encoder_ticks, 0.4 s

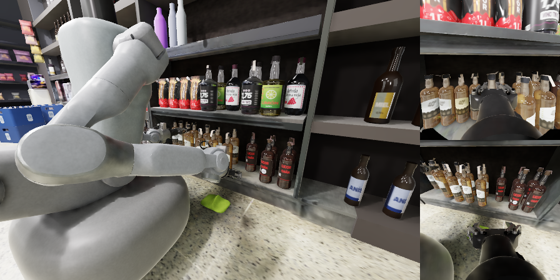R joints -107 76 56 114 8 -14 -32, 300 -342 127, 78 20 -59, 27 -96 3, 97. L joints 65 -67 -6 -94 -18 -11 -15, 577 144 246, 99 -17 0, -17 -99 1, 28. Camera -320 -655 517, 79 54 -29, 56 -83 0
827,2914,2686,3349,2140,1886,1684,97,2788,1282,1976,983,1845,1926,1880,28

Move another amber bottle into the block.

827,2914,2686,3349,2140,1886,1684,97,2781,1323,1925,1008,1792,1914,1913,0
